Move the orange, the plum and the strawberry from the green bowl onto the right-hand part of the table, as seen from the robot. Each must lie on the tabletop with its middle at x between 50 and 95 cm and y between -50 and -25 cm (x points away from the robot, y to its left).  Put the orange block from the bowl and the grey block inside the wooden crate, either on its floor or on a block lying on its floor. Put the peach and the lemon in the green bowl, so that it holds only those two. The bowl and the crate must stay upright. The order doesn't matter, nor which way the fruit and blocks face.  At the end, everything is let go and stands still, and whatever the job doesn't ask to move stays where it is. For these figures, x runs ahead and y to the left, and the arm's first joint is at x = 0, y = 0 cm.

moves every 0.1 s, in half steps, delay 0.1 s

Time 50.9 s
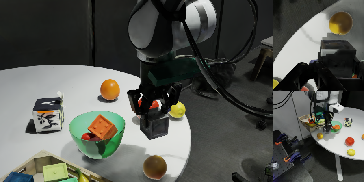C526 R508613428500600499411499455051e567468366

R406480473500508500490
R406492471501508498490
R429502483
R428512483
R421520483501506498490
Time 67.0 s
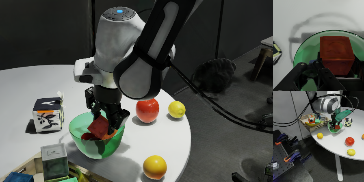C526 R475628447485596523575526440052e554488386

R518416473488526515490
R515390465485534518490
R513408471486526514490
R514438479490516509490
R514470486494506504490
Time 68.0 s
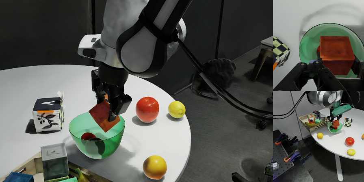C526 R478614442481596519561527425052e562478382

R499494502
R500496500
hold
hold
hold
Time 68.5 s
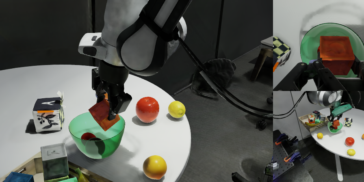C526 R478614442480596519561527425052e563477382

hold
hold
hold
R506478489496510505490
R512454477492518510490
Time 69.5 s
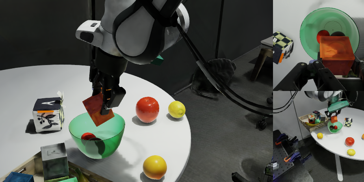C526 R474605434474595515547526416052e567472378

R439476440485534514490
R430476441485536514490
R424474445486536516490
R418472450486536516490
R414472450486534516490
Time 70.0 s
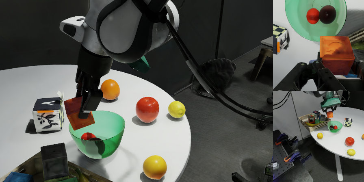C526 R463600422468594511528520406052e566471373

R411472451486534516490
R409474453487536519490
R430484471491528514490
R433488468489528513490
R430490464488532515490
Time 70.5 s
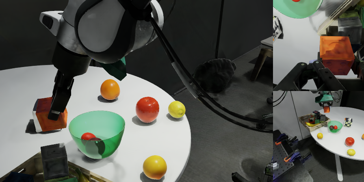C526 R451594411462592509509514401052e563471369

R428490464488532515490
R421500453485538518490
R416510449483542519490
R416536451484540520490
R419558454488534517490
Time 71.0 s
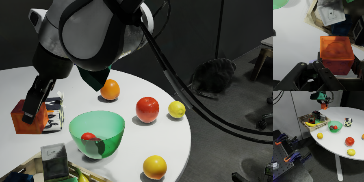C526 R441591400455589509488504401052e560472365

R432584470492524510490
R442602484495516507490
R450604497499510504490
R456588505501508504490
R461578509501506504490
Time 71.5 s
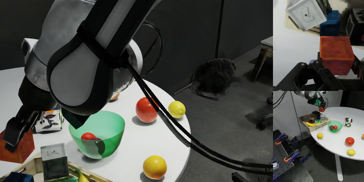C526 R435604393452587509477498403052e551479363

R465566509502504505490
R468558506
R471552504
R471544504
R474538501
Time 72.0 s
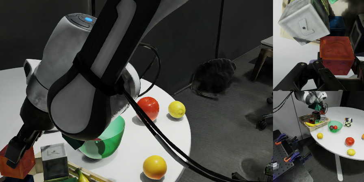C526 R434614394452587510476498403052e545486365

R478534501
R484532498
R486530497
R489530496
R487528495
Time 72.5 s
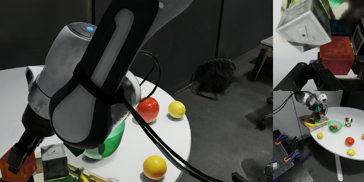C526 R434617394451587511476499403052e544488365

R487524495
R487520495
R484516497
R484516497
R484516497
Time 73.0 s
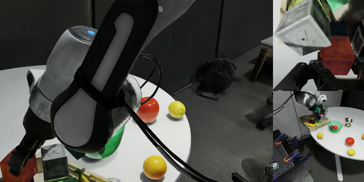C526 R435618394451587511476499403052e543489365

R486514497
R486512497
R487506500
R490502503
R496500505
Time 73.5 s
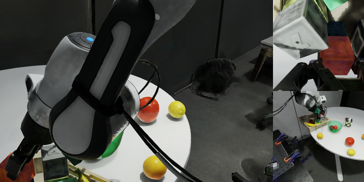C526 R433620393450586511475498403052e542491365

R501500504
R503500503
R505500504
R504500501
R504500501
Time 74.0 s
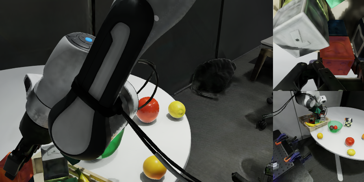C526 R432620393450586511475498403052e541491365

R504500501
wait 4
R503500497
R503500497
R503500497
R503500497
hold
R503500497499500497521
R503500497499500497521
R503500497499500497521
R500496500500500500514
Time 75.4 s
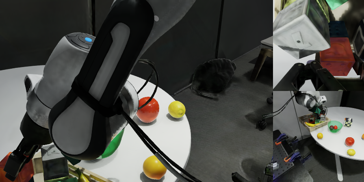C526 R433621393451586511475498403064e541491365

R499494502
R499494502
R499494502
R499494502
R499494502
hold
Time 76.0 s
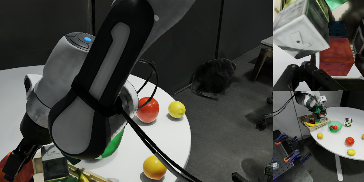C526 R433621393451586511475498403073e541491365

hold
hold
R518482496498502499500
R534462493495504496500
R554432504489510494500
R571410515486514491500
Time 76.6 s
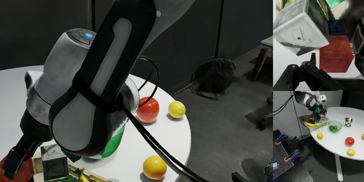C526 R433618393451586511474498403073e543489365

R583418536482516490500
R587434548482514490500
R582458550482512490500
R570486559484510492493
R560504564486508493493
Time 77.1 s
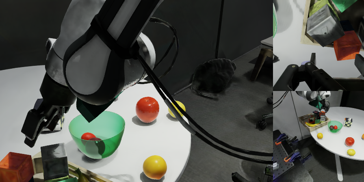C526 R445605403457590509464491407072e555477369

R548514562487506493494
R535520568489504496500
R524524570489504496500
R513526577488504498500
R497522556490502499500
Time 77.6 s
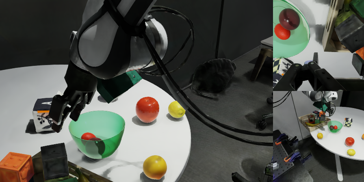C526 R456607417462592506457488411065e560476376

R499526557489502500495
R505532559487504500495
R514534567487504500495
R518534574487504500500
R515532571487504500500
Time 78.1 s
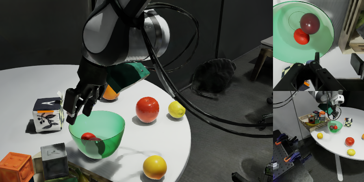C526 R462610430465594503452485414060e562478382

R508528560489502502500
R500524547490502503500
R494522536490500503500
R493520525492500504500
R493516519492498504500
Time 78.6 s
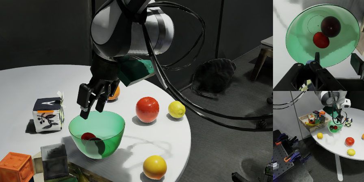C526 R468614440468595501448483416060e563481388

R495516515492498504500
R495514513492498504500
R495512513494498504500
R495512513494498504500
R494512511494498504500
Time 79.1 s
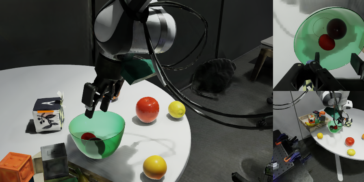C526 R471615443469595500447482417060e564481389

R491512507494498504500
R486512504495498507500
R484510503495496507500
R482510502496496505500
R484510503496496505500
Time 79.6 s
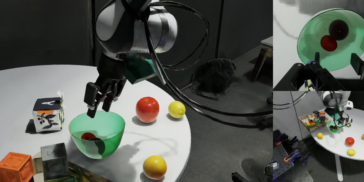C526 R472615443469595499446481418060e565482390

R484510503496498505500
R486508504496498505500
R488506504
R492504504
R495502502
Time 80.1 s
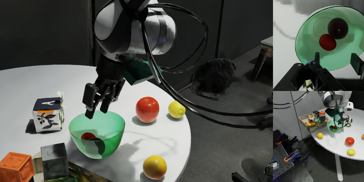C526 R470616444467594497448479417060e565483392

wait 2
R501498496
R503498497
R503498499
R503498499
R503498499
R503498499
R503498499
R503498499
R503498499
R503498499
R503498499
R503498499
R503498499
R502516494504506501500
R503536491505510504500
R491558495507514505500
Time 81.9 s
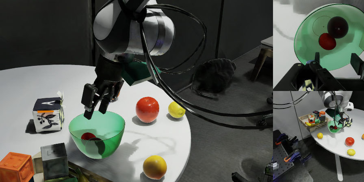C526 R470617444466594497448478418060e564484392

R480578503507516505500
R478566507507512505500
R473566516505510504500
R469560523505508504500
R465554528503506503500
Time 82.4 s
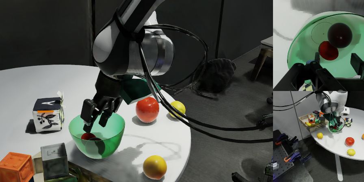C526 R469627442465594500444479420060e560489394

R466552524504506501500
R469550521504504501500
R475546517506504502500
R478540515506504502500
R481534517506504502500
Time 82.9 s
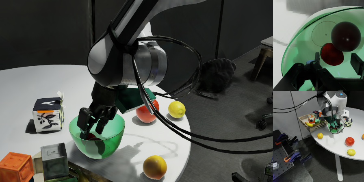C526 R466633443465594500443479420060e557495396

R487530512506504502500
R490526509505504504500
R496526505504504501500
R496522505
R494518504
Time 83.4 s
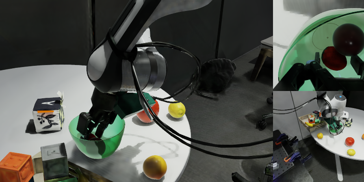C526 R466636443465594500443479421060e556497397

R494514506505504504500
R492514506505504504500
R494514506
R492514504
R493512502
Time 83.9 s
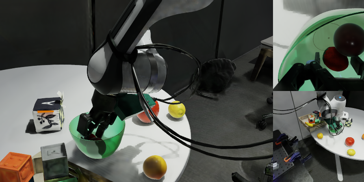C526 R466637443464593502443480421060e556498397

R494508500
R496504501
R497500503
R499498504
R499498504
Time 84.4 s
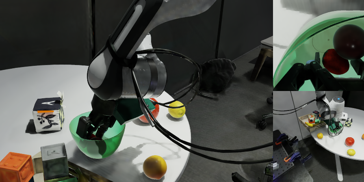C526 R465639443464593503442480421060e555499397

R499498504
hold
hold
hold
hold
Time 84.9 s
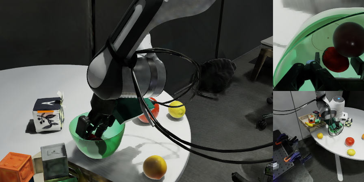C526 R464638443463593503442480421060e555499397

hold
R502502501498500499460
R502502501498500499460
R502502501498498499460
R501500498498498499460
R501502496498498499460
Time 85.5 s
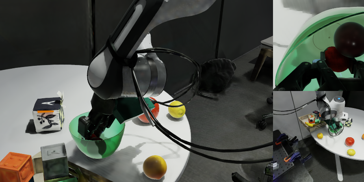C526 R465638444463593503442480421042e555499397

R501502496498500499460
R499502496498500499460
R499502496
R501502496
R501502496
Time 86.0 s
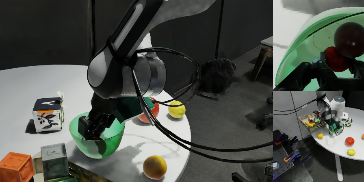C526 R465638444464593503442480421042e555499397

R501502496
R513476492501500498490
R524450485
R538406488502502494490
R552364491503504491490
R549378494503504492490
R545406493505502493490
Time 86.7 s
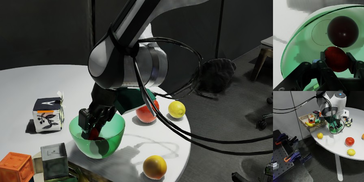C526 R466630444465593502442480421042e557494395

R538446490504502495490
R532476488504502495490
R526486492504502495490
R523486495
R515482499
